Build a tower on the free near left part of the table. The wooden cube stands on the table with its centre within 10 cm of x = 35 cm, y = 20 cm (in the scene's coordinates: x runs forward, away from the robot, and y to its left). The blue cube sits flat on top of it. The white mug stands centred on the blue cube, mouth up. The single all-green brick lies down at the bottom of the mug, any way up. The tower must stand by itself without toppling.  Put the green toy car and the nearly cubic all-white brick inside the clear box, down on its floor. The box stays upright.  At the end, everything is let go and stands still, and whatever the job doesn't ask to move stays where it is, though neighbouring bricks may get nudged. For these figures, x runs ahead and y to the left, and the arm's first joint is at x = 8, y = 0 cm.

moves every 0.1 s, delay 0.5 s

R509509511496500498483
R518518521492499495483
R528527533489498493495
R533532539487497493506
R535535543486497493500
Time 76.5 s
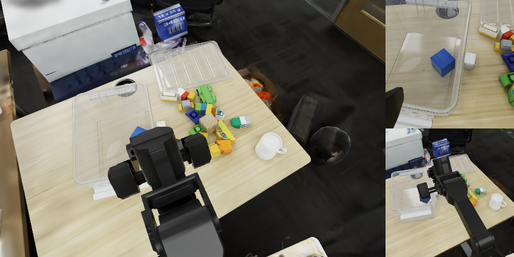C562 R479617302470564570592499540086

R536535542487496493500
R535534543488496494500
R536533543489496495500
R534533543491495495500
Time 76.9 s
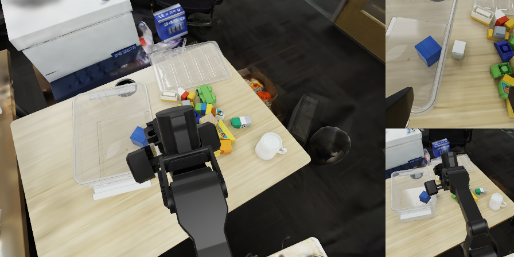C562 R487625311474574562591499541070

R534534543492495495500
R530536543494495496500
R527538542495495496500
R514535532498497498500
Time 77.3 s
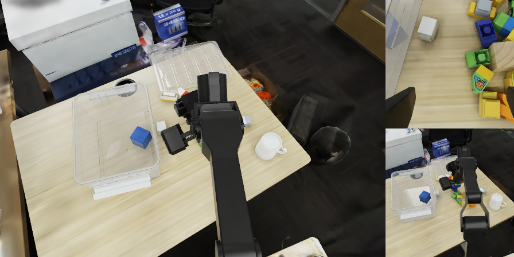C562 R501641328478586545589499546068

R504530521500499499500
R500517510
R500505504
hold
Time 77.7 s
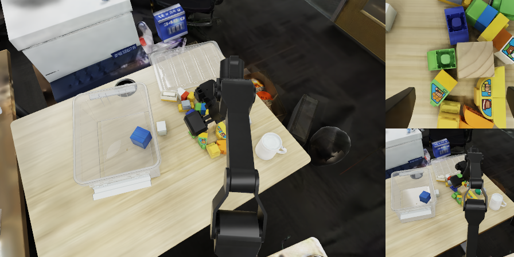C562 R514656344480592533586500552068

R501498500
hold
hold
hold
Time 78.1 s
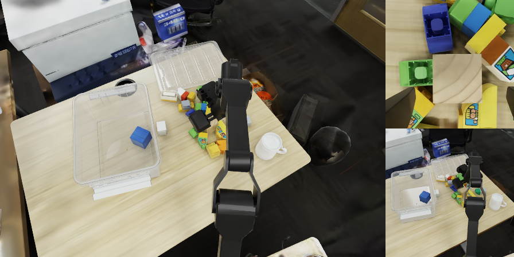C562 R515667351480593531584500554068

hold
R499513501
R497525501499499500500
R496529504
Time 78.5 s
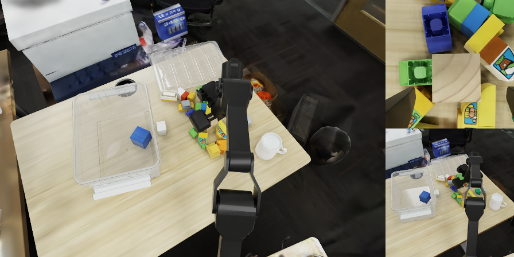C562 R516667351481593532584499553068

R495524507
R496518507
R497514506
R498509503500500500473
R499504501500500500473
R500501500500500500486
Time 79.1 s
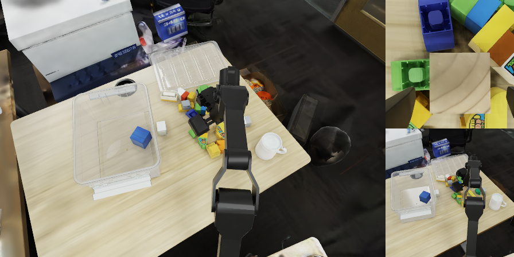C562 R515675352480593531584500554068

R500500500500500500495
R500501500500500500495
R500500500500500500495
R500493500500500500505
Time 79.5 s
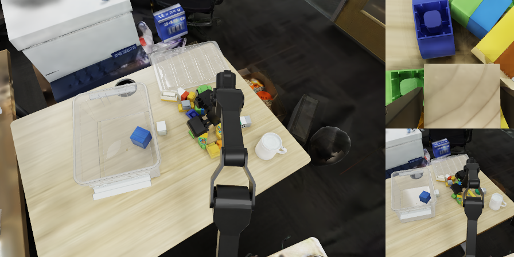C562 R513680354480593531584500554052

R500485500
R500480499
R500478500
R496476487497499498500
R491474474494499496500
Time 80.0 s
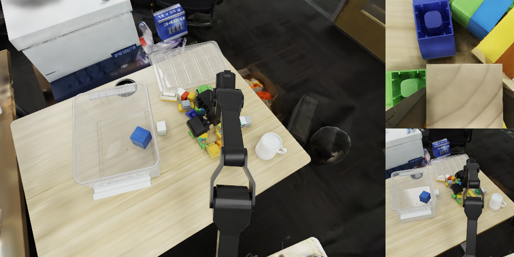C562 R513680354480593531584500554048

R483480455489497493500
R478485443486495490500
R475492437484494489500
R475495436485494490500
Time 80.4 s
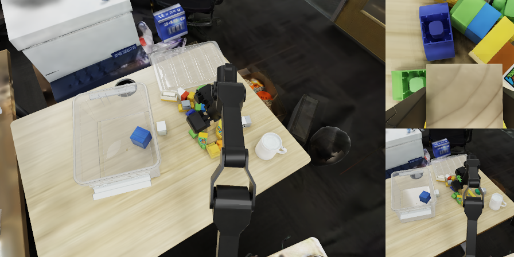C562 R513672353481593530584500554048

R475495437486494490500
R475496437487494490500
R473497438489494491500
R472498438489493493500
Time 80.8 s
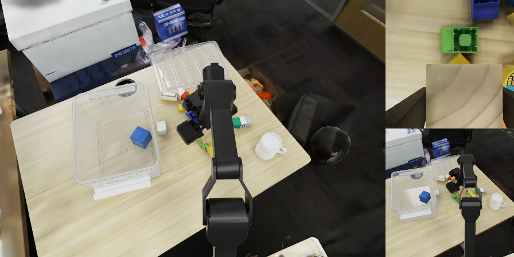C562 R507664335490598515581499559048

R470499441491493495500
R466499443493492496500
R462500448497492499500
R460501453500493503500
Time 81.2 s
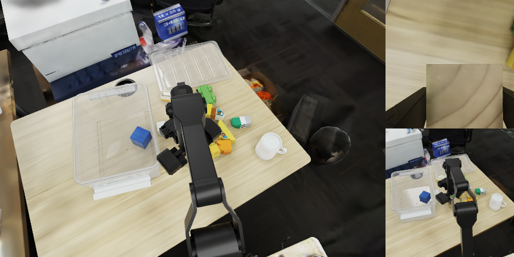C562 R497661309504600496575500566048

R454502458504492508500
R448503461507491512500
R444505464509490515500
R441506466511490517500
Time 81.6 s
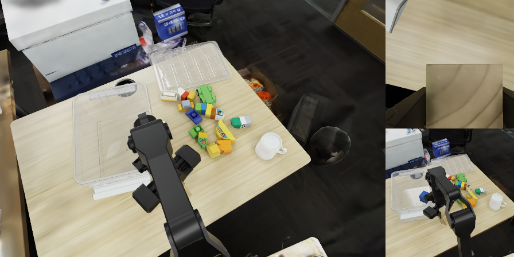C562 R485660285513598486567502574048

R440508469512490518500
R440509470513489519500
R449516476511491517500
R457522480510493514500
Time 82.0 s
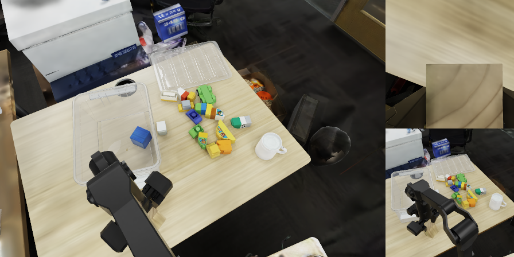C562 R467661268503600494558503582048

R476528490506497508500
R490531496502499503500
R499520501
R500507500
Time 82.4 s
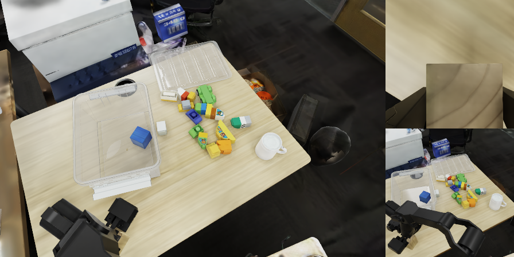C562 R443665256478597508544502590048

hold
hold
R499504500
R499509500
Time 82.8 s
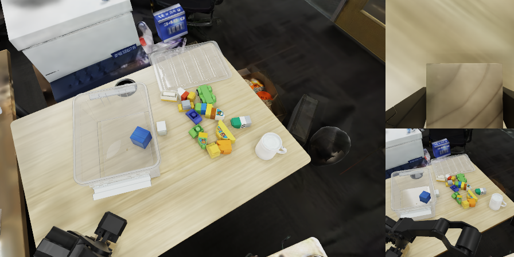C562 R435676252468594515541500591048

R500510500
R500509500
R500505500500500501519
R499502500500500501519
R500501500500500500513
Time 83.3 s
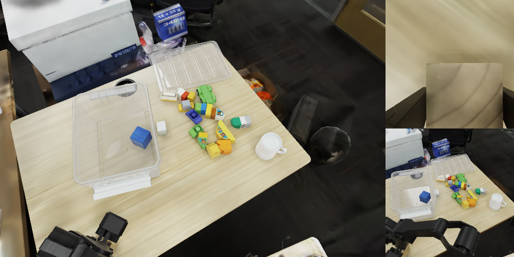C562 R435678252468594515541500591048

hold
hold
hold
R504490498
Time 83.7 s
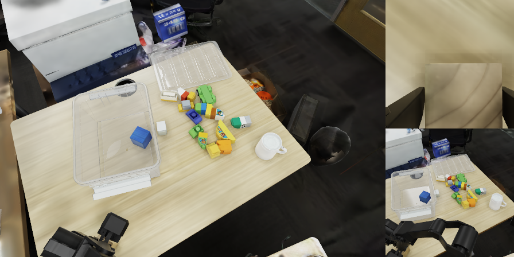C562 R435681252468593515541500591062

R507481496
R510472497
R512468499
R512460515504501499519
R512455529506501498519
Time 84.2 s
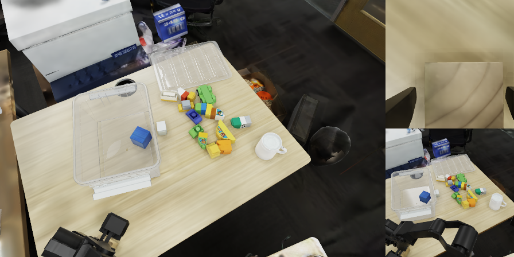C562 R435680252468594514541500591067

R511456542508500498509
R510461548508500498500
R508467552508500497500
R507471554507500496500
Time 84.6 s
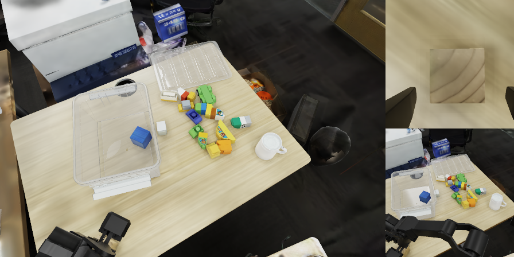C562 R439669252468594515541499591072

R507476556506499496500
R506479558506499495500
R506486558505498493500
R506491557505496492500
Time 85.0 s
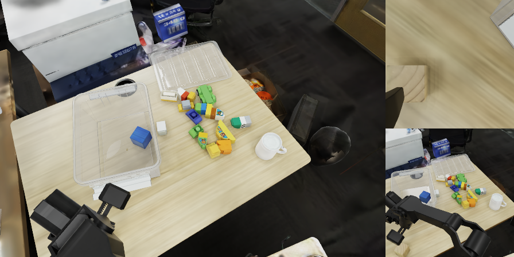C562 R442653269470592524541490591086

R509502555505494488500
R510508555505493484500
R511520553504491479500
R512526552503489477500
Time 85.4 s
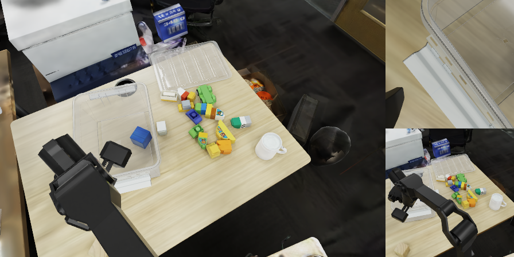C562 R444644292475592531539480590086

R512531543502490479500
R511531535502492483500
R507529523500495490500
R504529516499498495500
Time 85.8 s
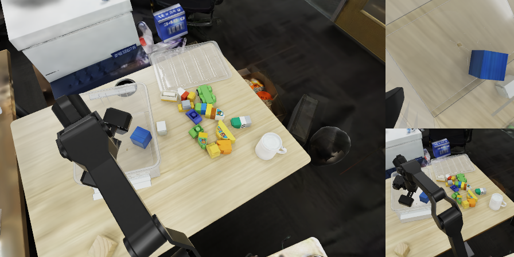C562 R447646315488593535526469591086

R502517507
R501506502
hold
hold
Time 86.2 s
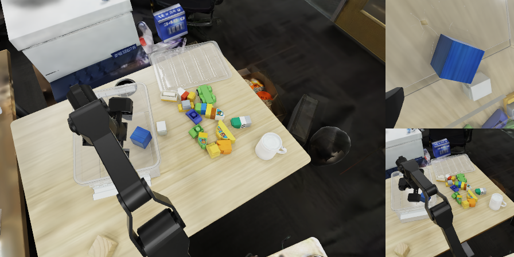C562 R451658331507593537504462593086

hold
hold
R502510505499500499500
R503520509498500499500
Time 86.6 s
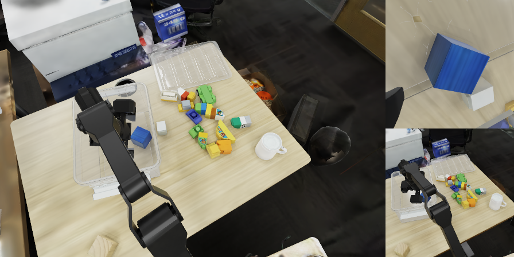C562 R452664334509593536502463593086

R503528512
R503530512499500499500
R502526510
R502521508
R502516506
R501513505
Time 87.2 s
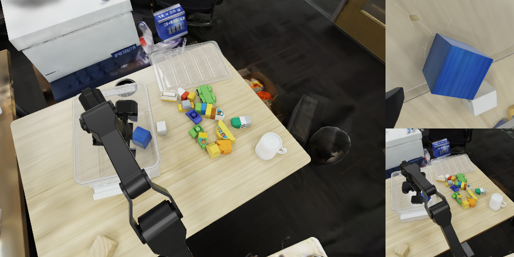C562 R453669336510593535502464593086

R501509503500499500460
R500504501500499500460
R500502500500500500471
R500501500500500500486
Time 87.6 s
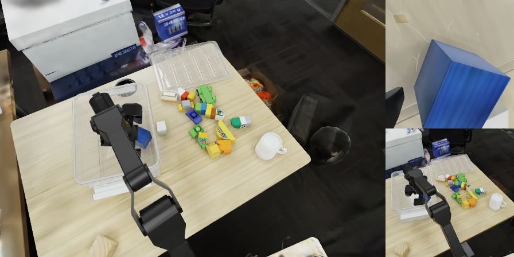C562 R454679339511593535502465594086

R500502500499500500487
R500501500499500500487
R500501500500501500487
hold
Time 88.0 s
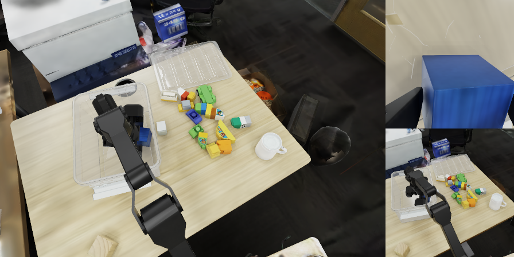C562 R454681340510593535501465593056

hold
hold
hold
R499494497
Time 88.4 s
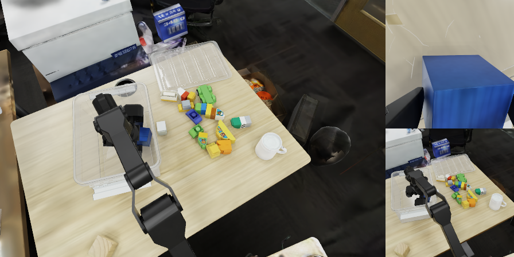C562 R454681340510593535501465594056

R499488495
R499483494
R497479493500500500485
R495473493501498501492
R493468493501495502492
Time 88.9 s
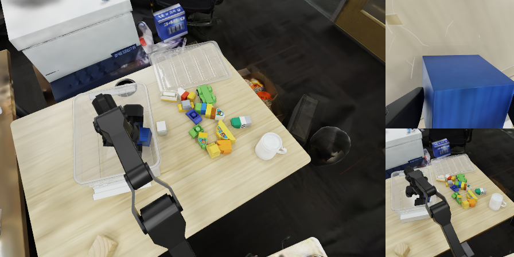C562 R454681340510593535501465594055

R490459491502489504492
R487453487502485505490
R486452477503482503490
R486454469503481500490
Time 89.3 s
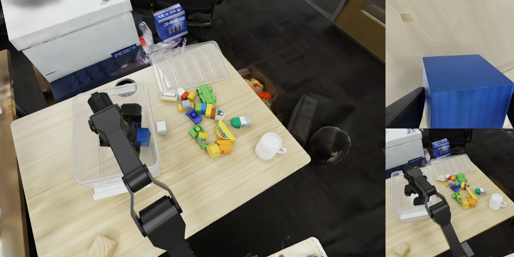C562 R454676337511594534501466594054

R488458460505480498490
R488460454506479497490
R488468448507478495490
R489472446507478495490
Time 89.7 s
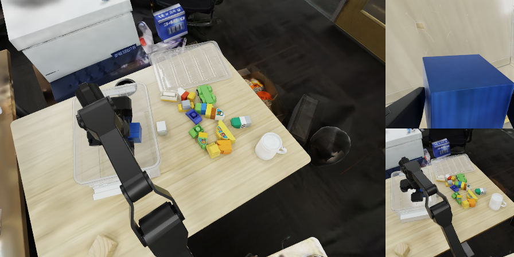C562 R449660333501593536488465593054

R490482445505479495490
R490489445503479495490
R491500442501479496490
R491507440499479496490
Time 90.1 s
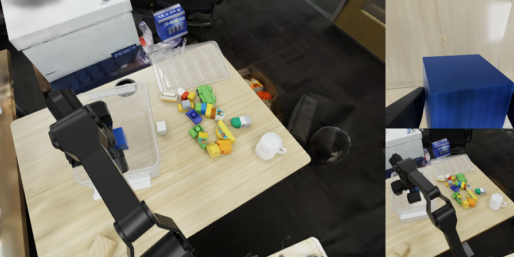C562 R444644317492591540462460583054

R490516440496479497490
R489520442495480497490
R490526444494481498490
R491530446493481498490
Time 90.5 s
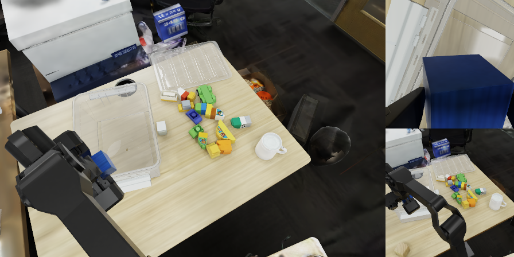C562 R440637295485590541436460566054

R492538454494483499490
R493543461494485499490
R495540478497492500490
R498533493
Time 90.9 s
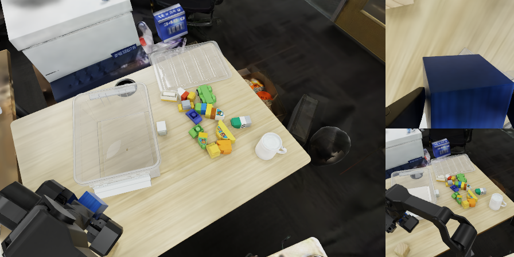C562 R437644271479593531418466547054

R499518501
R499505501
R499497501
R500498501
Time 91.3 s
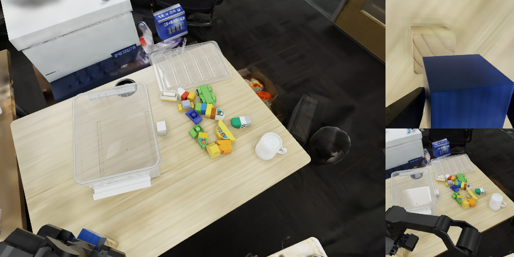C562 R435660253476596517409472531054

R499498501
R499498500
R499498500
hold
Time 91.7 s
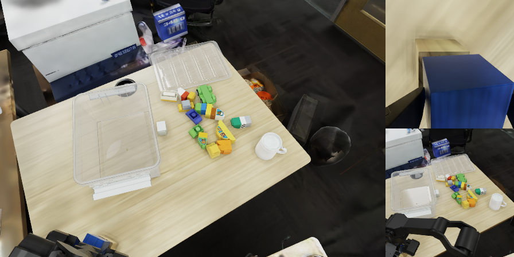C562 R434666252475596517409471530054

hold
hold
R501505500500502499490
R501509501500504498490
R501510501500503498490
R501508500
R501505500500499499519
R500503500500499500519
R500501500500500500514
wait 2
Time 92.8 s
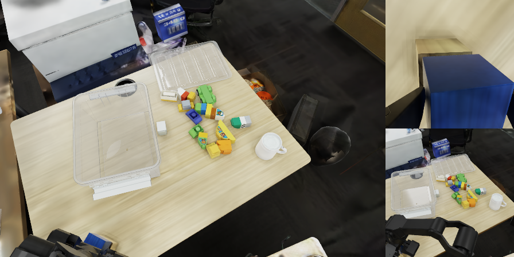C562 R435669252477596518410472533054

hold
hold
R502490498
R505480496
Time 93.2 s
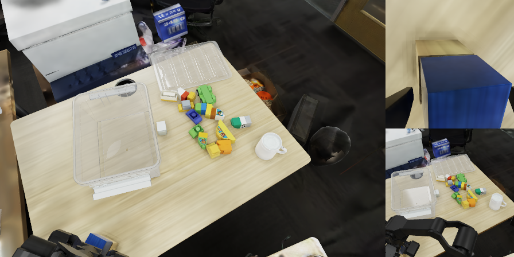C562 R435669252477596518410472533071

R509471496500502501500
R513468497501504502500
R525473508505515506515
R535480518508525509515
R541491526509531512507
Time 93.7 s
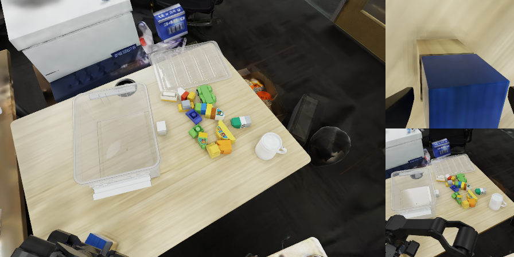C562 R435667252478596518409473533071

R542495528510532514500
R543499528509532516500
R544500528509532516500
R544502528509532517500
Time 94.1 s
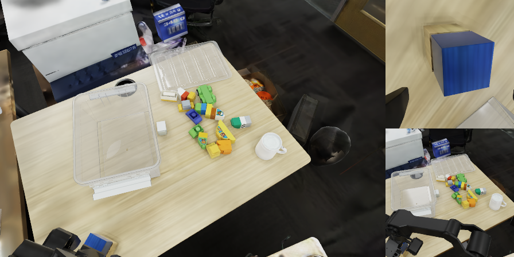C562 R442656253475594525416466543083

R544502527509531518500
R544502526509530519500
R545502526509530519500
R545503525510530519500
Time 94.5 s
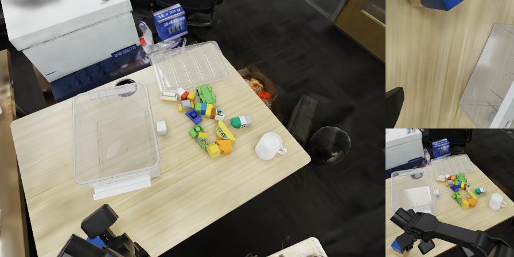C562 R459653265474583549450445567086

R545503524511529519500
R546503522512528519500
R546502522512528520500
R546503521513528520500
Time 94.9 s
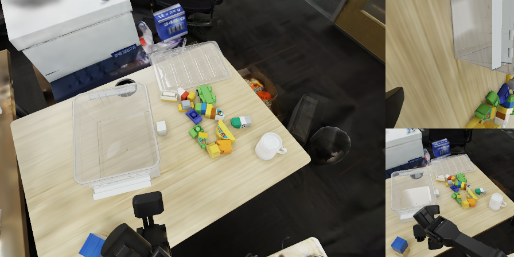C562 R476654276481570569496430571086

R546502520514527520500
R545502519514525520500
R544502518515524519500
R540503515515521518500
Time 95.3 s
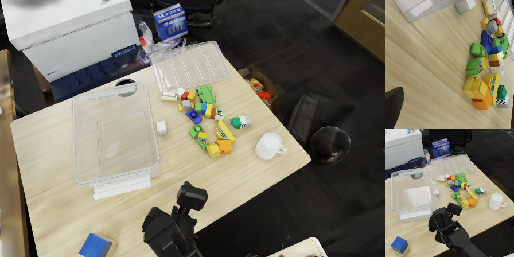C562 R494655286496555583542425551086

R538503514514519517500
R536502513514517516500
R534503512514516515500
R534503512514515514500
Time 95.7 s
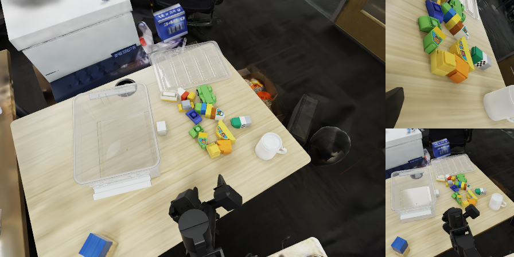C562 R512656295516540590575435515086

R533503512514514514500
R533502514516513513500
R534503515517513513500
R536505517518513511500
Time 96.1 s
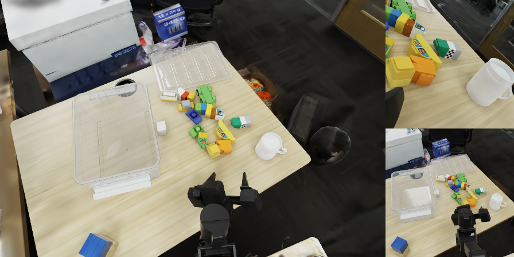C562 R527657301533528590587455482086

R537506520518512510500
R531508522512508506500
R524510523506505502500
R511507515
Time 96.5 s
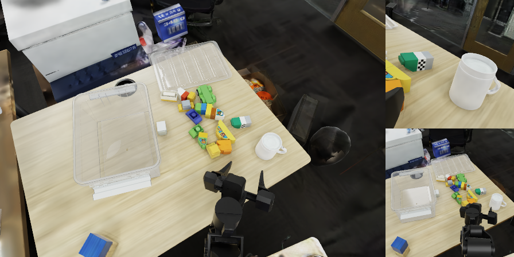C562 R541658306547517587588478457086

R503502505
hold
hold
hold
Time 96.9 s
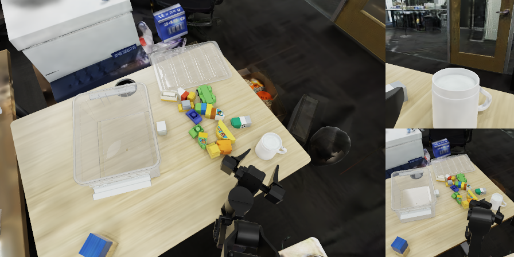C562 R554661314558507581581499442086

R506505509
R512510519
R517511524
R518511525
R516509522501500499500
R514508519502500498500
